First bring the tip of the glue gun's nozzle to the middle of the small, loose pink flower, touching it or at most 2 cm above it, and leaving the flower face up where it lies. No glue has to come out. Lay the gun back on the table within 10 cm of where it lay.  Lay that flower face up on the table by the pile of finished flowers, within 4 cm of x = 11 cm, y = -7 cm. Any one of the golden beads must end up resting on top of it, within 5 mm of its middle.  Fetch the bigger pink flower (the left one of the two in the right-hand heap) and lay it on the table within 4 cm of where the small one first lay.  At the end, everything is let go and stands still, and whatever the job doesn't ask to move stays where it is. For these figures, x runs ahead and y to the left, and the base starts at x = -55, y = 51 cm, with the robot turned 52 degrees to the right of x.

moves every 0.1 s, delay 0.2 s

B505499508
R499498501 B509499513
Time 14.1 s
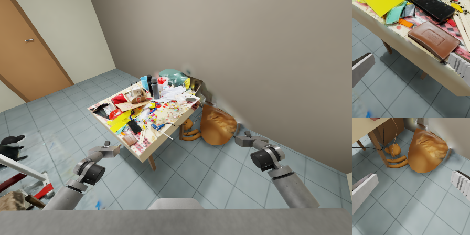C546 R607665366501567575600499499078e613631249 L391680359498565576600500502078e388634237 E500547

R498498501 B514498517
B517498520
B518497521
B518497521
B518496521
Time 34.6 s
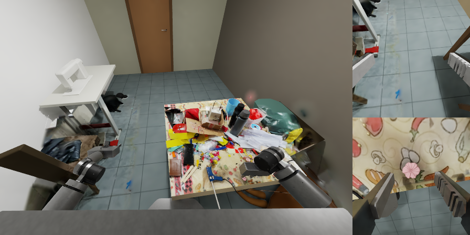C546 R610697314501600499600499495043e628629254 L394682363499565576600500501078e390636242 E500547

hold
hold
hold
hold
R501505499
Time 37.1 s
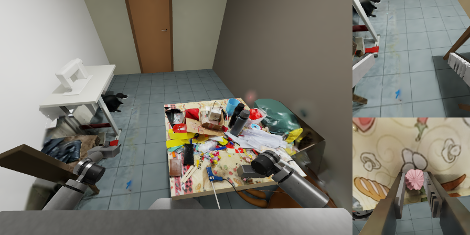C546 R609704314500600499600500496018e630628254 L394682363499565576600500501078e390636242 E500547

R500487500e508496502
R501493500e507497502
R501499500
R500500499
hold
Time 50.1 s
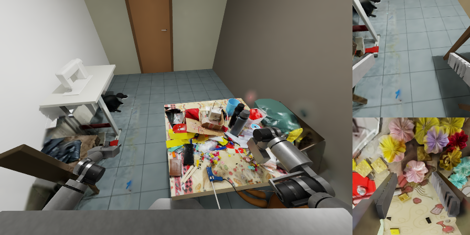C546 R628700345500600500504500400037e623619281 L394682363499565576600500501078e390636242 E500547

hold
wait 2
R500502499
R500502500
R500502500
R500502500
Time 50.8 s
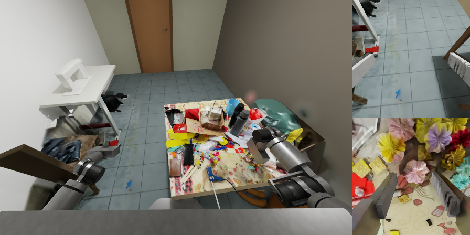C546 R628701345500600500504500400037e623619281 L394682363499565576600500501078e390636242 E500547

R500503499
R500502499
R500502500
R500502500
R500502500
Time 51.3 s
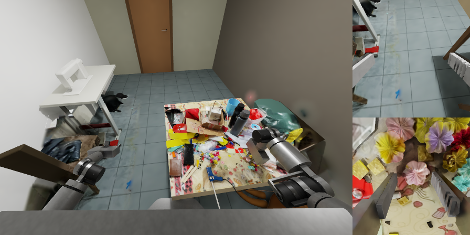C546 R628702345500600500504500400037e623619281 L394682363499565576600500501078e390636242 E500547

R500502500
R499502500
R500502500
R500503500
hold
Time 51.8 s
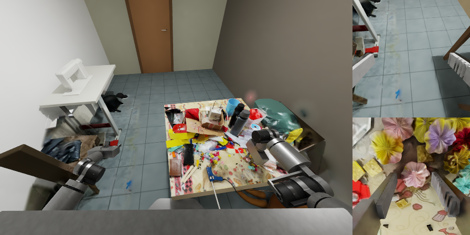C546 R628704344500600500504500400037e622619281 L394682363499565576600500501078e390636242 E500547

hold
hold
hold
R500500500500500500478
R500500500500500500478
R500500500500500500492
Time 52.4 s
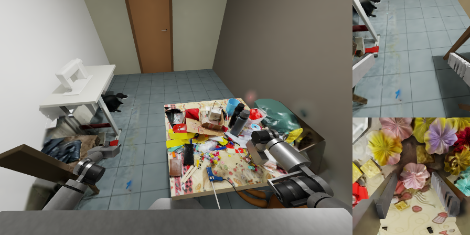C546 R628704344500600500504500400022e622619281 L394682363499565576600500501078e390636242 E500547

R500500500500500500493
R500500500500500500493
R500493500
R500486500
R500484500
R501484500
R501491500
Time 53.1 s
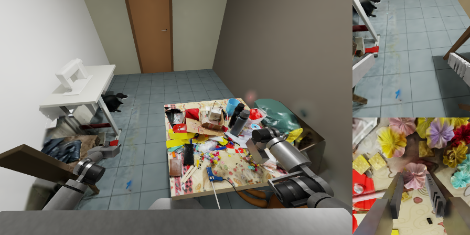C546 R627700345500600500505500400022e623619281 L394682363499565576600500501078e390636242 E500547

R500497500
hold
hold
hold
R497500494
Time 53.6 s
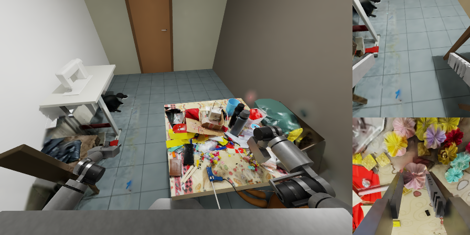C546 R627697345500600500505500400022e623620279 L394682363499565576600500501078e390636242 E500547

R494500489
R486501475
R479501464
R475502454
R472502449
R473504452
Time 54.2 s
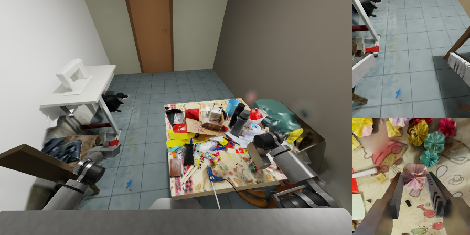C546 R620697331500600501504501400022e623626267 L394682363499565576600500501078e390636242 E500547

R475506456
R485512473
R495517490
R499513498
R499509499
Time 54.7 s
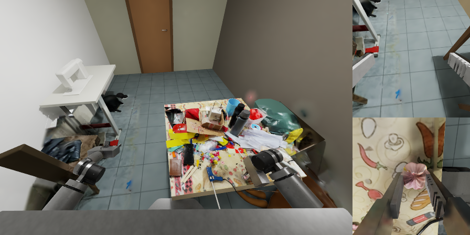C546 R610700314500600500505500400022e619633251 L394682363499565576600500501078e390636242 E500547

R500505500499499500516
R500501500499499500516
R500500501500500500506
hold
hold
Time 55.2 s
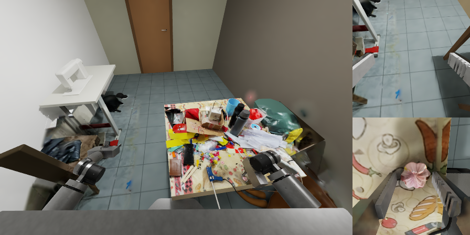C546 R610704313500600499505499400038e619633250 L394682363499565576600500501078e390636242 E500547

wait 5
R500493499
R500487500
R506474499500500500510
R511462498500500500510
R515459497500500500519
R517460497500500500517
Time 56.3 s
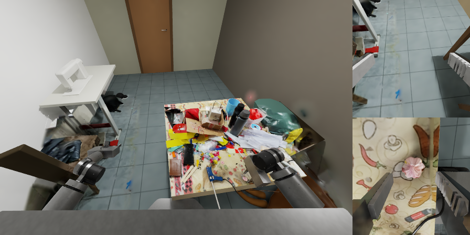C546 R611695313500600499505499400046e620632251 L394682363499565576600500501078e390636242 E500547

R513471498500500500510
R508482499500500500506
R503493500
R501498500e507498500
R500500500e506498499
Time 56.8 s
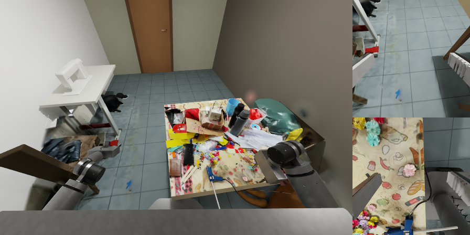C546 R617680312500600499505499400070e624631254 L394682363499565576600500501078e390636242 E500547

hold
hold
hold
hold
hold
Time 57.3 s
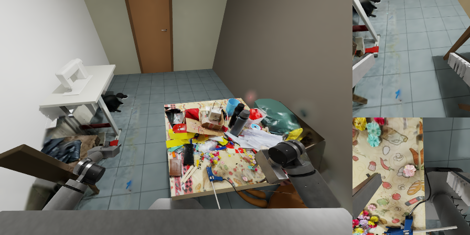C546 R617680312500600499505499400070e625630254 L394682363499565576600500501078e390636242 E500547

hold
hold
hold
hold
hold
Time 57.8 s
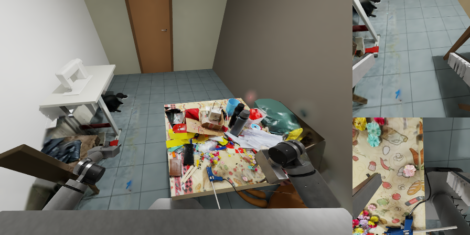C546 R617680312500600499505499400070e625630254 L394682363499565576600500501078e390636242 E500547

hold
hold
hold
hold
hold
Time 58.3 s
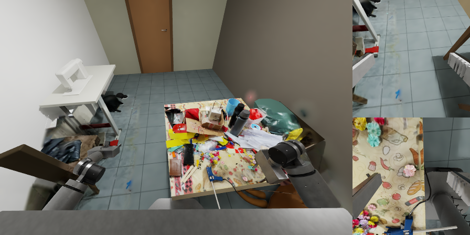C546 R617680312500600499505499400070e625630254 L394682363499565576600500501078e390636242 E500547

done
